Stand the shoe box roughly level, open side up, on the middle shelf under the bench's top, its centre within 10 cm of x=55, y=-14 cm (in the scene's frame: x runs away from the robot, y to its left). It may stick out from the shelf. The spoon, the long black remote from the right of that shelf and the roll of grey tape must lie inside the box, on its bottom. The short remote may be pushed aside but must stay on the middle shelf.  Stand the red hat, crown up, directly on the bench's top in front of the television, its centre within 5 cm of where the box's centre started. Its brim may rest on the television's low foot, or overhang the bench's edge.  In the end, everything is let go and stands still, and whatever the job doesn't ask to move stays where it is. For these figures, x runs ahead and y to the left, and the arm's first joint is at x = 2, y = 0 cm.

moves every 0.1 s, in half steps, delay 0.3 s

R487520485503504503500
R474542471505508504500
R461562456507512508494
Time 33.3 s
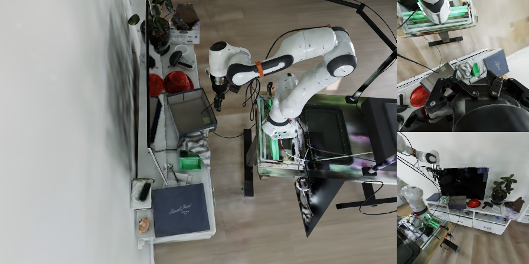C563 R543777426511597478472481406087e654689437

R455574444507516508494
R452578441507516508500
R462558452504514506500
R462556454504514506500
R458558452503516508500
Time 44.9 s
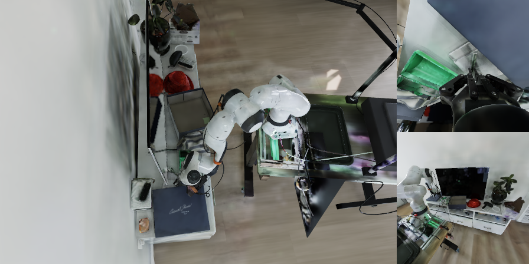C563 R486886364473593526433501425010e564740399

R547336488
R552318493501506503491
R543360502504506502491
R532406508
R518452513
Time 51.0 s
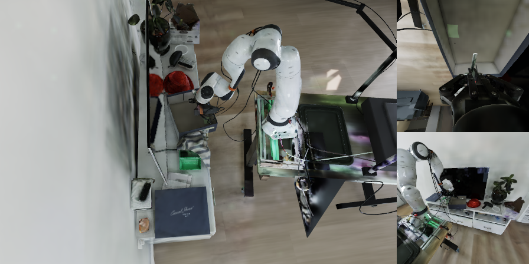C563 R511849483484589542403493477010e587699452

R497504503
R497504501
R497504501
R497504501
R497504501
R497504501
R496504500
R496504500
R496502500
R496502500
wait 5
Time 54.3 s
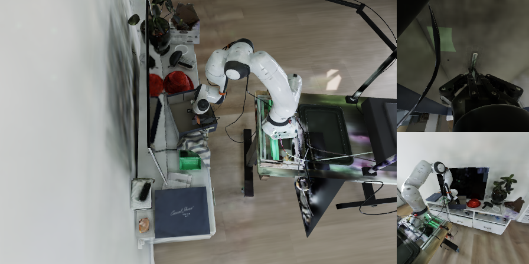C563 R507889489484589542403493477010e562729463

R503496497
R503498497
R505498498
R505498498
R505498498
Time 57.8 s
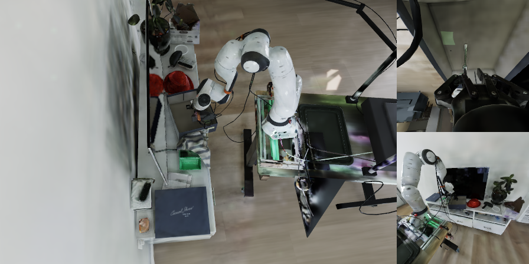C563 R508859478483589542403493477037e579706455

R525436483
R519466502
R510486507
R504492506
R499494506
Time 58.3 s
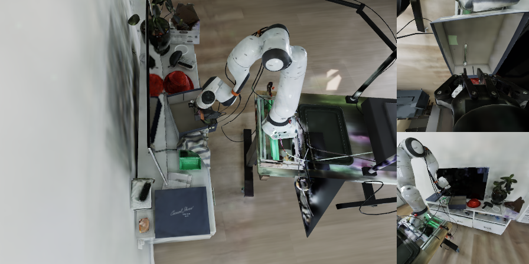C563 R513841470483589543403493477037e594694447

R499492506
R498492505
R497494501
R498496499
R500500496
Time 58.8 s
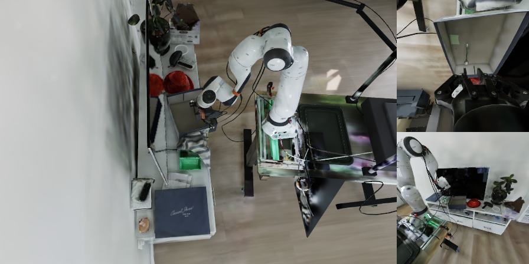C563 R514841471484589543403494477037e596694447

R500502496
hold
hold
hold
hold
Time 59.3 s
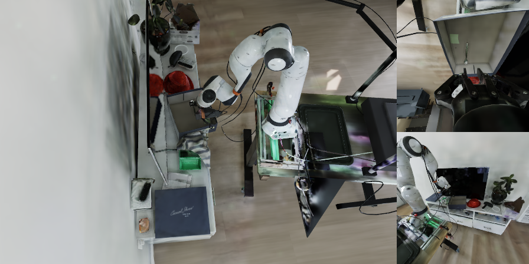C563 R514840471484589543403494477037e596693447

R498500495e500500500
R493502481498496499500e497500497
R486502463499490497500e493502490
R479502440498482495500e490504484
R472502412500474491500e485504475
R467504388501468489500e480506467
R465504365501462487500e477508459
R468506349505456485500e474512451
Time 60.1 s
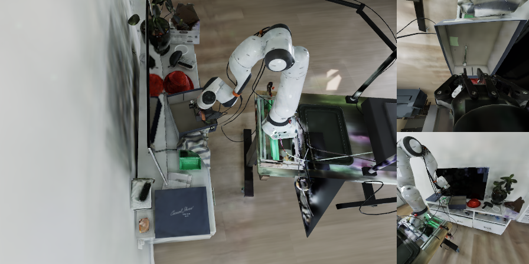C563 R513840465483590541404495472037e596693445

R474508334506450481500e472514446
R484512317508446477500e469516438
R498518301509440476500e471520429
R514520286510436474500e472522421
R536522277511432472500e477524415
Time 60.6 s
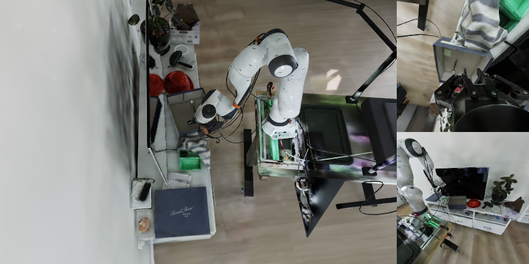C563 R509839437480592535415502447037e595694437

R557524269511428472500e485524407
R583524265511426470500e496524403
R609524266513422471500e505526397
R636522270514420469500e517526396
R660522279514418469500e528526394
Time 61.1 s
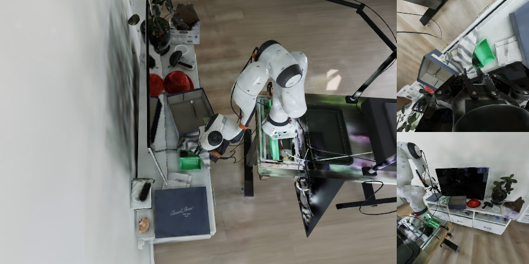C563 R518841393481594527448514416037e595695424

R685522292515418467500e541526396
R708520309517416468500e553528399
R727520329517414468500e563528401
R743520352516414470500e573528408
R754518376516416470500e582528416
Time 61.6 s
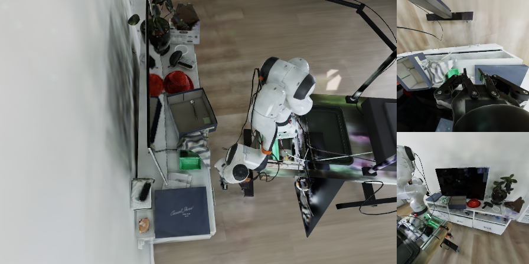C563 R551842348487597522501522403037e602697408

R760516403518418471500e589528424
R761514428518418471500e594528433
R759514453517420473500e596528443
R751514476518424475500e599528453
R739514497517428477500e597528461
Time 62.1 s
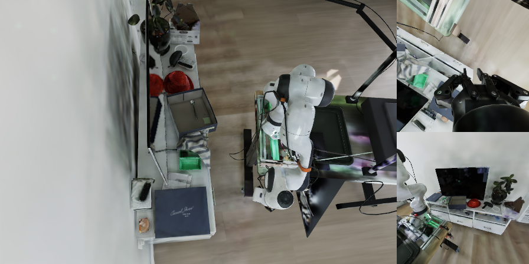C563 R603843322496597522557520421037e617699395

R723512512516434479500e594526468
R704510525515438481500e590526475
R683510533515444482500e585524482
R659510537514450484500e576524487
R633510536512458488500e569524489
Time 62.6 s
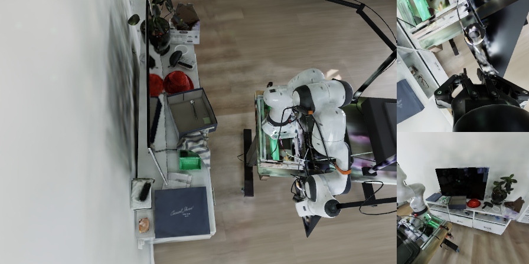C563 R654843320502596528590510458037e634701391

R604512532512466492500e558522489
R574512525511474496500e547520488
R544512514509482500500e536520488
R518514504506490501500e526518487
R503514497505494502500
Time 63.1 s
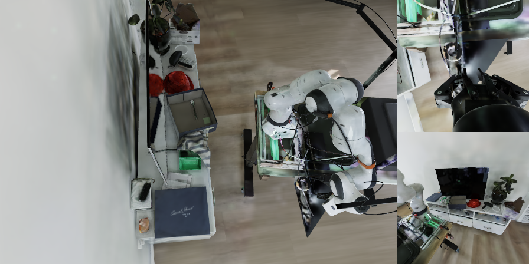C563 R684842329505594534599500487037e646703391

R496514494505498504500
R496512494505498504500
R500512496505498504500
R502512496506498507500
R502512496504500506500
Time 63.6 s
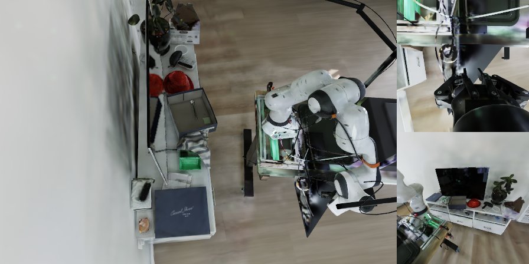C563 R688842330505593535600498493037e648703391

R502510496
R499508497
hold
hold
R498496499
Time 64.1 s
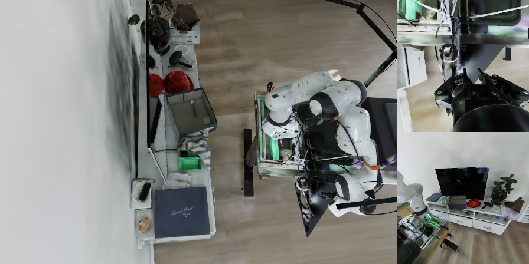C563 R689844330503593537600499494037e650705390

R499496502
R499496502
R498496504
R498496504
R498496504
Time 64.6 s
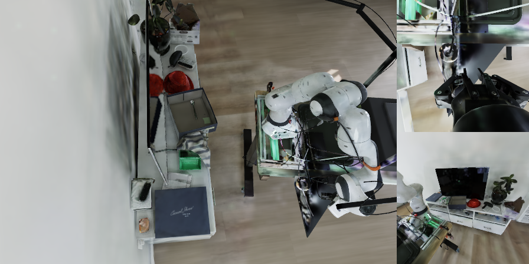C563 R689844330502593538600500493037e651705389

R498496504
R498496504
R498496504
R497496503
R497496503
R497498503
R497500503
R497500503
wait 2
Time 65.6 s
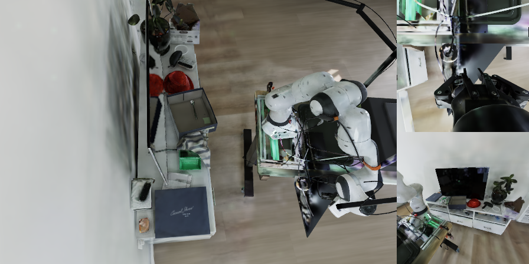C563 R689844330502593537600500493037e650705390

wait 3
R495506502498498499500e497498501
R481518513492494503500e496492509
R464532530483486508500e495482522
R450546547474480508500e491472535
R445550567470474508500e489464548
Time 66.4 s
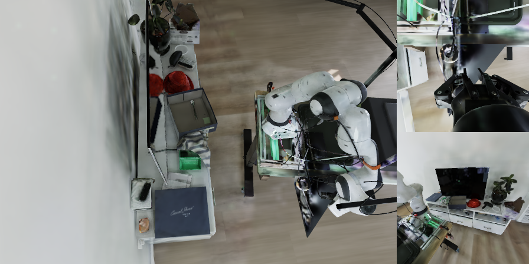C563 R688844330501593537600501494037e650705390

R448544584469468506500e488460556
R458532593471468502500e486458560
R472518586475470497500e485462557
R484506565480478495500e486470546
R492496536487488494500e490478533
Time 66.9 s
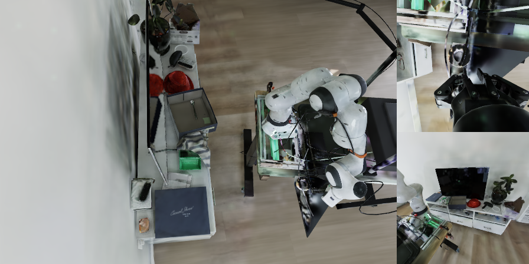C563 R678853340491597524599508508037e649701395

R497492512491494496500
R502492496493498497500
R502496490
R502498490
R502500490
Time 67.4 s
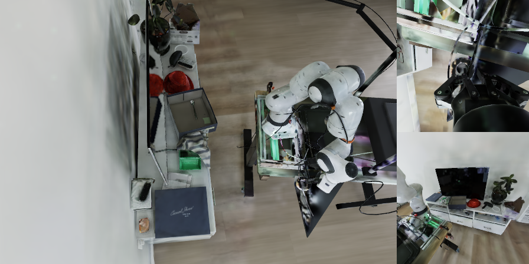C563 R675855351489598514598508519037e647697401

R501500492
R501500494
hold
hold
hold
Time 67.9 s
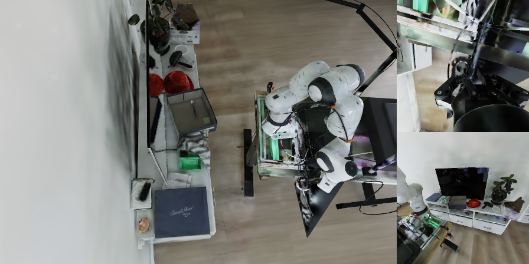C563 R676855350490599512598507519037e647696402

hold
R499512502
R498524504
R498534505
R497544507
R498550505
R498552505
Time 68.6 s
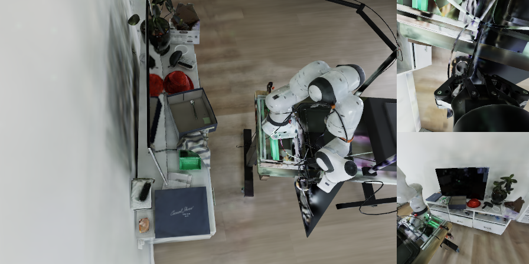C563 R675855350490599511598507519037e648697402

R501542503
R503530499
R503520497
R502514495
R503512493
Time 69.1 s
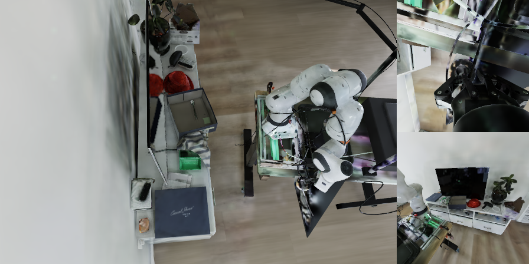C563 R674861352491599511598507520037e649699398

R503512493
R503512493502500501464
R502510495502500501464
R502508495502500501468
R501504498502500501477
R501504498502500501477
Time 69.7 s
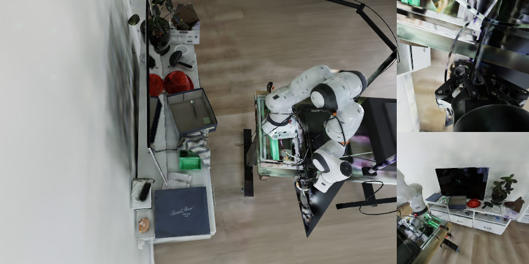C563 R675862352490599512598507519028e650700397

R501504498502500501477
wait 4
R500496500
R500488500
R525482498
R551476499
R576474502
R593476503
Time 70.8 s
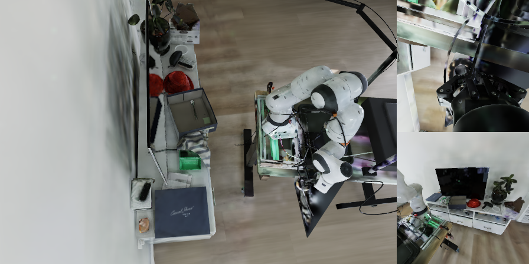C563 R675863351491599511598507519023e651700397

R588480505
R572458502
R557432500506504501490
R537396497504504500490
R523366497505504498490
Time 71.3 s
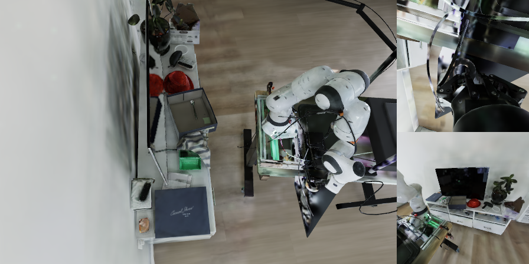C563 R689860349490599510598508521023e654700398

R514346502
R509336509
R503374517
R499418522506498496490
R496456527508498497490
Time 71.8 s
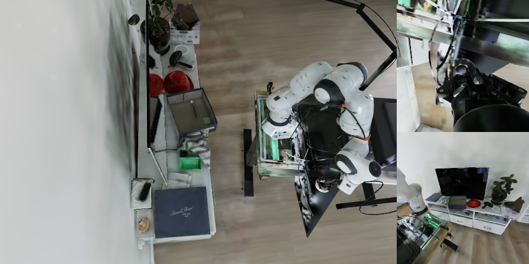C563 R696844345489599510598509519023e652697404

R496480529508496497490
R496486527508496497490
R496486527508496497490
R496486523505498498490
R495486515
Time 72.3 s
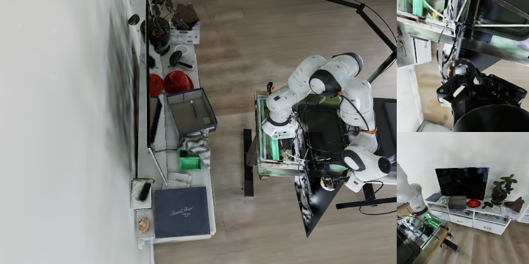C563 R696833344489599510598509518023e647692411

R494488508
R494492504
R496496500
hold
hold
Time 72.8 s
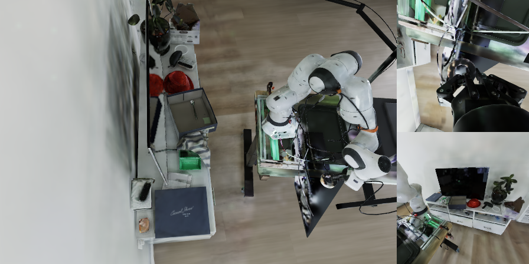C563 R696832347490599512598507519023e646692413

R503504497
R503504497
R502504496
R502504496
R502504496
R502504496
R502504496
R502504496
R502504496
R502502496
R502502496
R502500495
R502500495
R502500495
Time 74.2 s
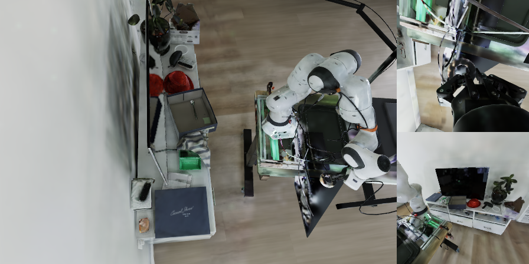C563 R696831348490599513598507519023e646691413

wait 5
R496500498e498500499
R485502489501506498490e495500498
R467504476501514498490e491500491
R447506463501522498490e486502487
R426510451502530496490e480502482
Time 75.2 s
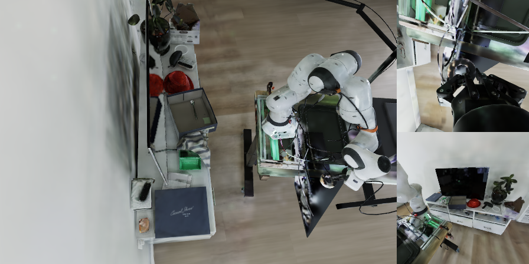C563 R696831347490599513598507519023e646691413

R404512441502540496490e473504477
R383514434501548494490e468504474
R363518429501554494490e460506471
R343520430501562494490e454506470
R322522437499568493490e447508471
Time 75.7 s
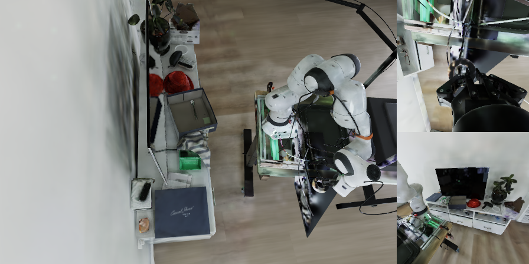C563 R682833339493599515600507503023e642692410

R303522445499572493490e439508474
R286524459498578495490e433508478
R271524477498582495490e427510482
R260526496498586495490e422510489
R252526519498588495490e417510495
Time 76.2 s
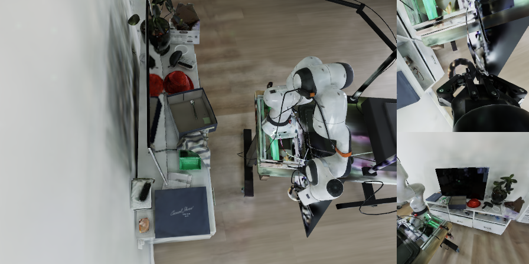C563 R647836327503599516593503463023e632693405

R246528542498592495490e412512504
R245528568497594497490e410512514
R246528595497594497490e410512523
R254528621497596497490e410512534
R266526646497596497490e415512542
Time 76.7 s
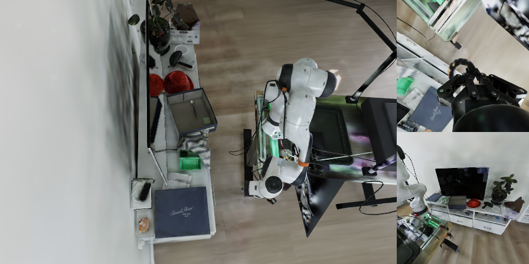C563 R596841329514598511559501419023e616695404

R281526666496596498490e419512553
R301526686496594498490e424512560
R322526702497594501490e430512567
R347524716497592501490e438512573
R370524722497588501490e447510577
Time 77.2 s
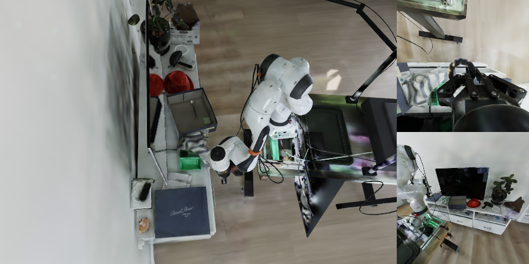C563 R547845358519598499501499400023e598697412

R395522725497584501490e455510580
R419520722499582502490e464510580
R440518714499578502490e472510580
R460516704499572502490e479508574
R476516687499566502490e486508570
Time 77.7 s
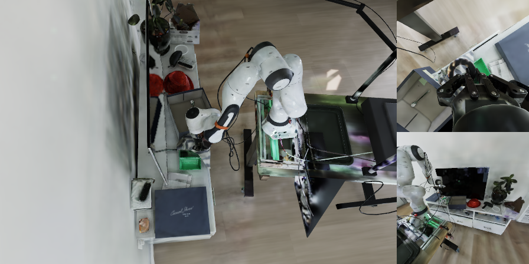C563 R519850403515598488446498416023e587699428

R488514670499560502490e491508564
R498512649500554500490e494506557
R505510625500548500490e498506548
R507508600499540502490e500504539
R506508573499530502490e500504529
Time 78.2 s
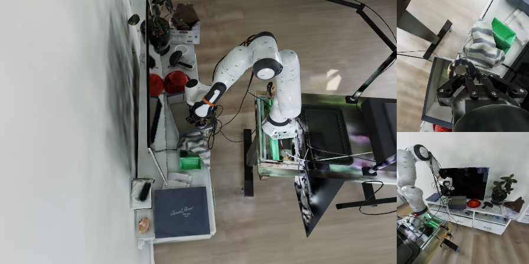C563 R512853444508598483416497446023e584700442

R504506544501520503490e501502518
R499504517502512501490e499502506
R497502501502508501490
R496500494
R496500494
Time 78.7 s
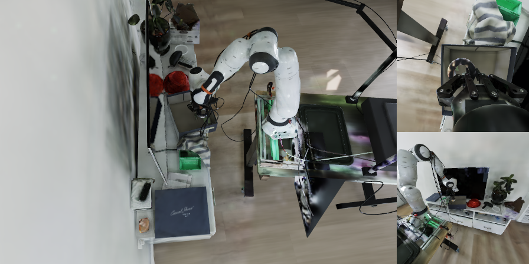C563 R514854463504598481407497464023e584701450

R496500494
R496500494
R498500495
R500502496
hold
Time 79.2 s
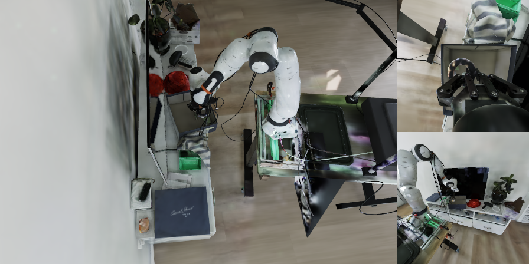C563 R514854463504598481406497466023e583701450

hold
hold
hold
hold
hold
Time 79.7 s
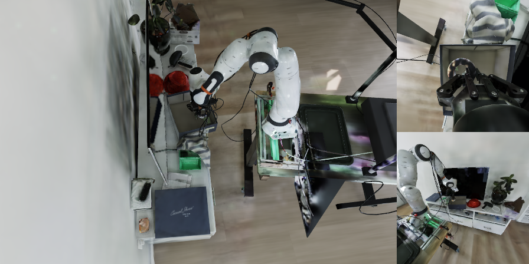C563 R513854462503598482406497467023e583702450

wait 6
R497516497497500501490e488508501
R491564485e453538503
R491626476495498502490e411578503
R499684473e376618503
R509708480501496498490e366642500
R509682491503496497490e386630499
R498622499e425594501
R486564502
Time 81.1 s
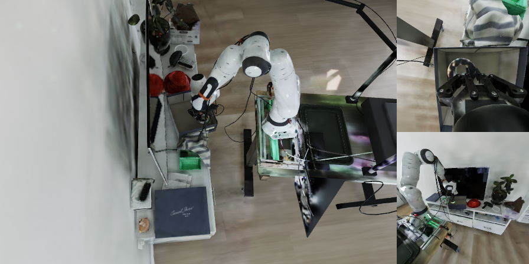C563 R515868458502598480405495469023e575708449

R477520503498496504490
R477500503496496505490
R482496501497496503490
R487498500497496503490
R494500499
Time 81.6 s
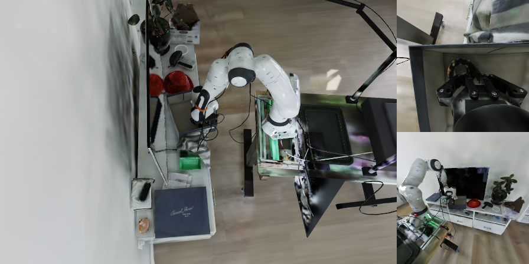C563 R517888458504598483405498469023e562723449

hold
hold
hold
R502502496
R500502496
